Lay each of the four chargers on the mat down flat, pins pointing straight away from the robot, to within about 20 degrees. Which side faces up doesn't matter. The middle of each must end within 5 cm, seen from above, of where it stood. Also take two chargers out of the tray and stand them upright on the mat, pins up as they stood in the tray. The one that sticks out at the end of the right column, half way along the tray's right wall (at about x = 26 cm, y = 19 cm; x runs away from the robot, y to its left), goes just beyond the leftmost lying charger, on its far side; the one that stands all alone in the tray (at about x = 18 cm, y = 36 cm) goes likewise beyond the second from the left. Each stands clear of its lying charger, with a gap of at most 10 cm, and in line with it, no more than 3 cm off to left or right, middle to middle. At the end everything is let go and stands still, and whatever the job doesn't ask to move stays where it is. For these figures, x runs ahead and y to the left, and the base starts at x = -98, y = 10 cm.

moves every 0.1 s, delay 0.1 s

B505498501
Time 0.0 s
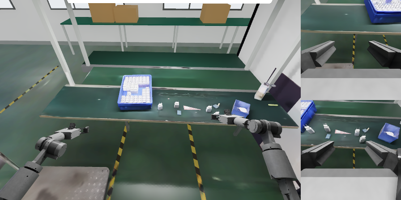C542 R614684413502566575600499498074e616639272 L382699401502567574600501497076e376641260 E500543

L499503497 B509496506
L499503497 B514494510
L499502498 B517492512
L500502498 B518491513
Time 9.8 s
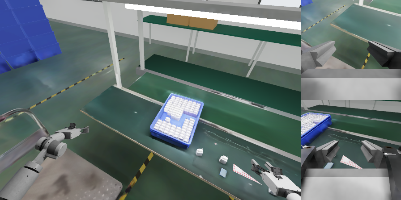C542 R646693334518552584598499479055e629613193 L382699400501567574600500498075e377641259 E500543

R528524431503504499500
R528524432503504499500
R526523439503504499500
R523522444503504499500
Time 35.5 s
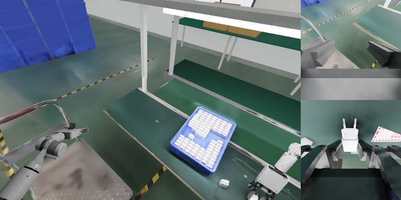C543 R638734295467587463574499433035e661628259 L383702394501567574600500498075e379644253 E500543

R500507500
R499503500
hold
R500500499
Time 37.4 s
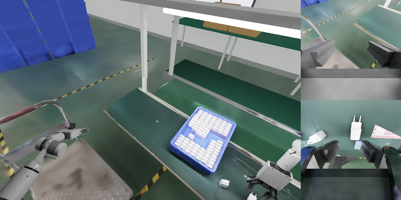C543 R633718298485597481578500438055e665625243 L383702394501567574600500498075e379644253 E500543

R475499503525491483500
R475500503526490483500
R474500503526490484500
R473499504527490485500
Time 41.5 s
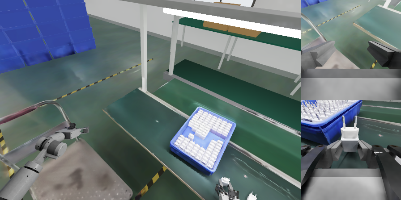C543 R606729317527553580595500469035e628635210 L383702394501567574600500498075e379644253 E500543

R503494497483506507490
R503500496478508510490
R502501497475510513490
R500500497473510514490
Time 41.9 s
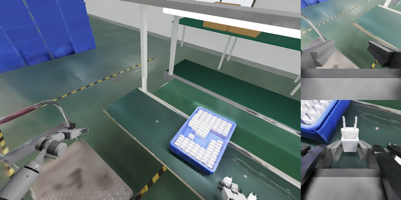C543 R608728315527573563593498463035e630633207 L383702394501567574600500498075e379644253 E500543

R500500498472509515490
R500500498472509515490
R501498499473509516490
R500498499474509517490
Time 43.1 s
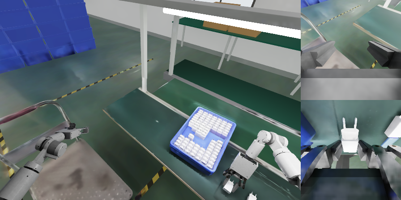C543 R609731310469588464574499433035e636638269 L383702394501567574600500498075e379644253 E500543

R499515501
R500513501
R500508500
R500504500
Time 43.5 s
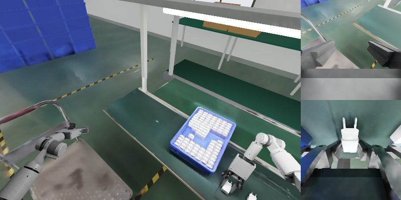C543 R609736311467587463573499432035e635638272 L383702394501567574600500498075e379644253 E500543

hold
hold
hold
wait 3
R500499500500500500514
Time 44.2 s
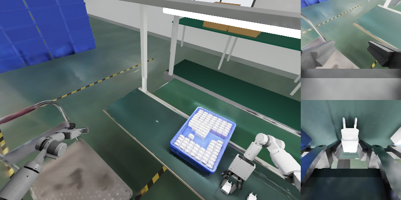C543 R609737311467587463573499432035e635638273 L383702394501567574600500498075e379644253 E500543

R500499500500500500512
R500488500500500500510
R500476500
R500465504501500500500
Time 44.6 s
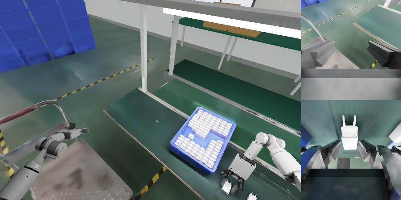C543 R609734311467587463574499432044e636638272 L383702394501567574600500498075e379644253 E500543

R501459507502500499500
R503457524504499496491
R505457539507499494491
R506465556510500492493
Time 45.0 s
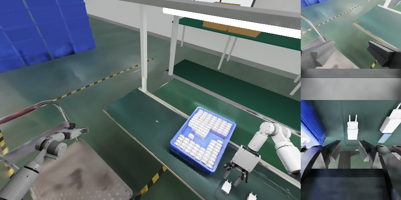C543 R610717318470589466574499432040e637637273 L383702394501567574600500498075e379644253 E500543

R507475564511500491500
R507487568512499490500
R507495569512500490500
R506498567512500490500
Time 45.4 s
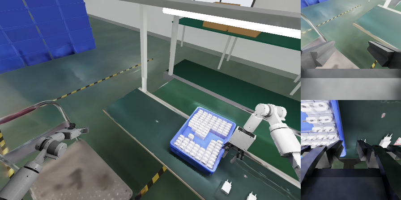C543 R613708345484597482574500433035e635632287 L383702394501567574600500498075e379644253 E500543

R506498567512500490500
R506499557510500492500
R504498547508500493500
R502499528505500495500
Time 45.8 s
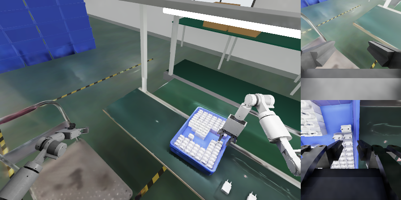C543 R617708370497600497574500432035e630628299 L383702394501567574600500498075e379644253 E500543

R501499513502500498500
R500499505
hold
hold
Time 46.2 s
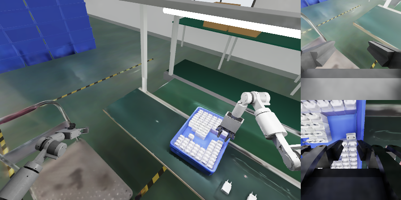C543 R617708376500600500574500432035e628626302 L383702394501567574600500498075e379644253 E500543

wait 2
R501502501500499500500
R503504502500497500500
R505510504500496500500
R506515504500495500500
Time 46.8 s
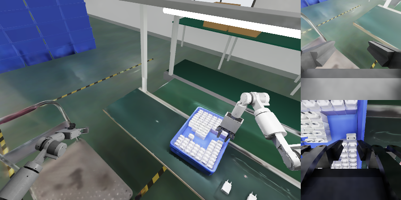C543 R617710376500600500576500435035e628626302 L383702394501567574600500498075e379644253 E500543

R504517503501497500500
R502518502
R500513501500500500495
R500509500500500500495
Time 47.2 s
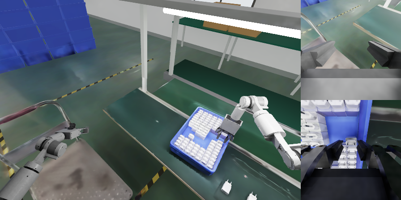C543 R620716378500600501578501437035e628626302 L383702394501567574600500498075e379644253 E500543

R500505500500500500473
R500502499500500500476
R500501500500500500486
R500500500500500500494
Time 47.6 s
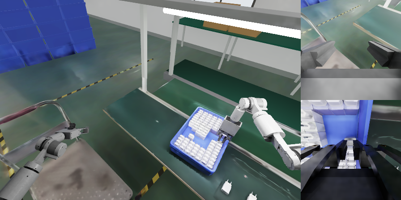C543 R620718378500600501578500437014e628626302 L383702394501567574600500498075e379644253 E500543

R500500500500500500494
R499500500500500500494
hold
R500496500
R500491500
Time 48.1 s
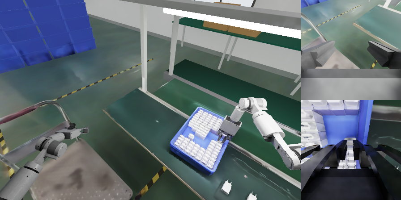C543 R620718378500600501578500437014e628626302 L383702394501567574600500498075e379644253 E500543

R500478500
R500467500
R501462499
R501461497
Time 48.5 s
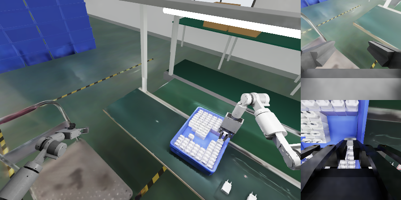C543 R619709377500600500578500438014e630626302 L383702394501567574600500498075e379644253 E500543

R505466481
R508471467500501500490
R512492451499502499490
R514508444500503500490
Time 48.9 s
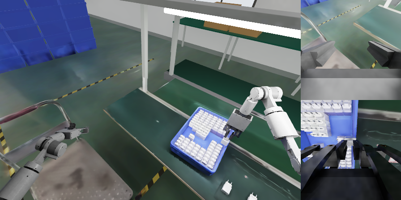C543 R621695368500600501577501437014e635628295 L383702394501567574600500498075e379644253 E500543

R515524438
R515532439499502500490
R513536445499503499490e507514441
R511537452e502511446
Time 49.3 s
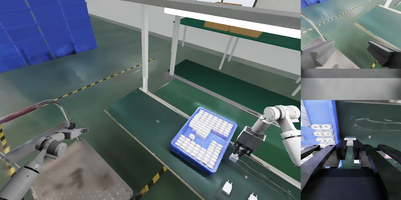C543 R627705344501600501575500434014e642635273 L384702394501567574600500498075e379644253 E500543

R506537469
R503535485
R501526495
R500517499
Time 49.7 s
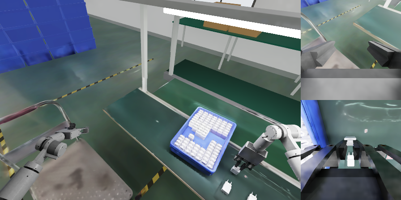C543 R630719333501600501574500433014e642638259 L384702394501567574600500498075e379644253 E500543

R500509500
R499504501
R500502501
hold
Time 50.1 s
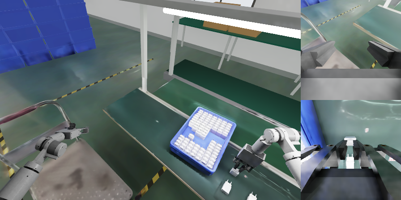C543 R630723333501600501574500433014e641638258 L383702394501567574600500498075e379644253 E500543

hold
hold
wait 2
R500499500500501500522
R499499500500501500522
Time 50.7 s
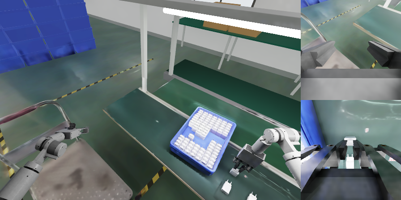C543 R630723333501600501574500433015e641638258 L383702394501567574600500498075e379644253 E500543

R499489500500500500520
R500479500500500500506
R498474503500498500500
R496471505501496500500
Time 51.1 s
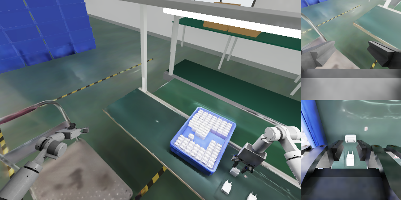C543 R629718332501600500575499433034e642638259 L383702394501567574600500498075e379644253 E500543

R489476512502491499506
R484482517503486498506
R476489526505479497505
R470496531506474497500
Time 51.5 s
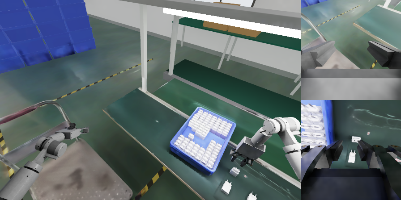C543 R623709338503600504585500448037e642637265 L383702394501567574600500498075e379644253 E500543

R466499536506472498500
R464499537507471498500
R463498538508470499500
R463499538508469500500
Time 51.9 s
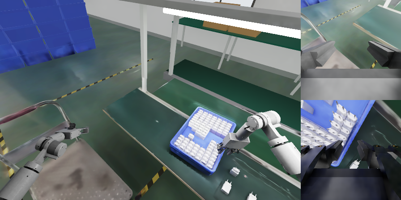C543 R609709353502599515599500489037e639636274 L383702394501567574600500498075e379644253 E500543

R463499538508469501500
R463498537507470502500
R464498537507471503500
R464498537507471504500
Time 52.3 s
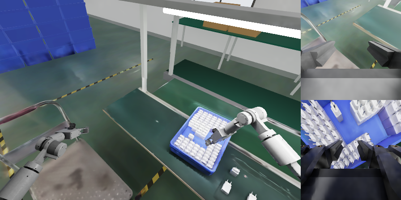C543 R595709367492597524595500531037e638634281 L383702394501567574600500498075e379644253 E500543

R468499533505474504500
R470498530504477504500
R477498522503483504500
R484498516502489503500
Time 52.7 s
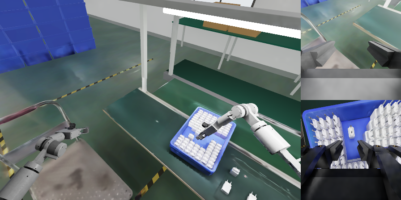C543 R580708382476594525572500569037e635631292 L383703394501567574600500498075e379644253 E500543

R491498509501494501500
R495498504501497501500
R498499501
hold
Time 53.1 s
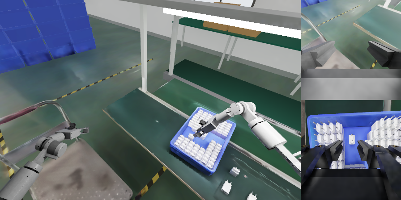C543 R577708386472593525566500575037e634629296 L383703394501567574600500498075e379644253 E500543

Re495502499
Re495502499
hold
hold
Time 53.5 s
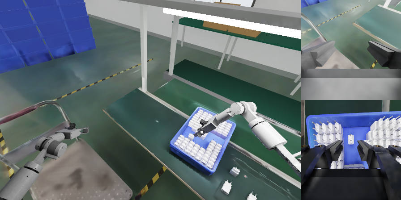C543 R578708386472593525566500575037e634629295 L383703394501567574600500498075e379644253 E500543

hold
hold
hold
hold
R499502501
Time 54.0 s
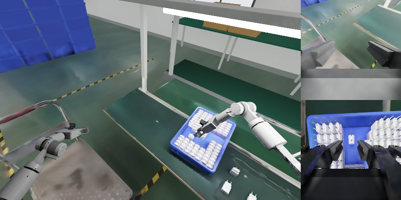C543 R578708386472593525566500575037e634629295 L383703394501567574600500498075e379644253 E500543

R499504502
R496509505
R495515507500499500500
R493518508
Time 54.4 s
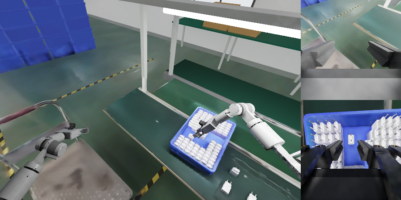C543 R578710386472593525566500575037e632630296 L383703394501567574600500498075e379644253 E500543

R493519507
R492519506
R493519505
R495513503500499500489
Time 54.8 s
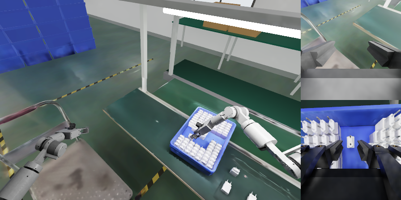C543 R575718389472593524566500575037e627630298 L383703394501567574600500498075e379644253 E500543

R496507502500499500489
R498503502500500500470
R499501501500500500480
R500500500500500500490
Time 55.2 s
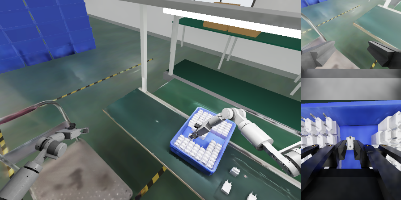C543 R574723390472593524565500576015e625629299 L383703394501567574600500498075e379644253 E500543

R500500500500500500494
R499500500500500500494
R499499500500500500494
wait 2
R500496500
R500492500
R500479500
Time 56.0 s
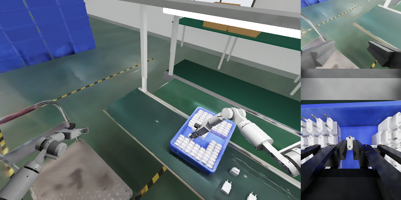C543 R573722390471593524565500576013e625629299 L383703394501567574600500498075e379644253 E500543

R500468500
R506463497
R510461493
R519466485
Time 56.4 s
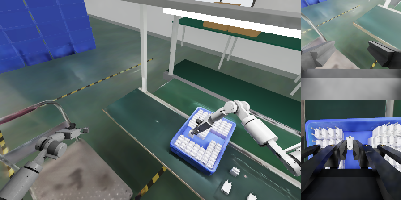C543 R573708389471593524565500576013e630628299 L383703394501567574600500498075e379644253 E500543

R527470477
R539484467
R546495462500501500490
R553501455
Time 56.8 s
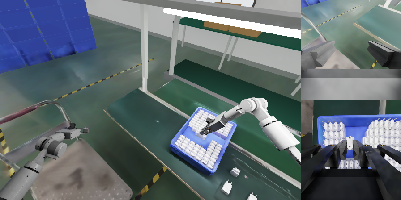C543 R586698379471592524565500576013e643628290 L383702394501567574600500498075e379644253 E500543

R555500452
R557501451500501499490
R557501451e542486443
R557502450e539481442
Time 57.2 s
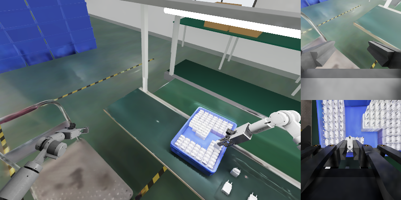C543 R608698359472593525566500575013e663625269 L384702394501567574600500498075e379644253 E500543

R556502450499502500490
R556501450
R556501450
R554509452
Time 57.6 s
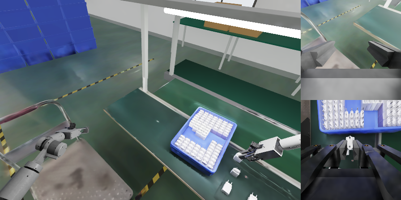C543 R629698341472593525567500575013e676616248 L384702394501567574600500498075e379644253 E500543

R551517454
R543527461499502500490
R535533467
R523535477
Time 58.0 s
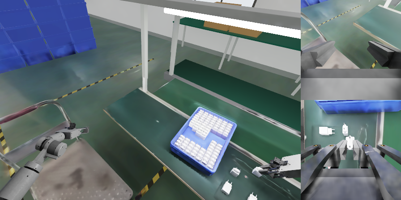C543 R650704324473593525566499575013e682605229 L384702394501567574600500498075e379644253 E500543

R515536485
R506534494
R502533498
R499524500
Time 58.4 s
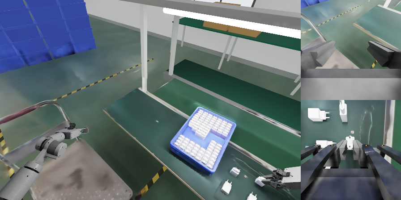C543 R658721316473593525567500574013e677610225 L384702394501567574600500498075e379644253 E500543

R498515500
R499508500
R500504500
R500502500
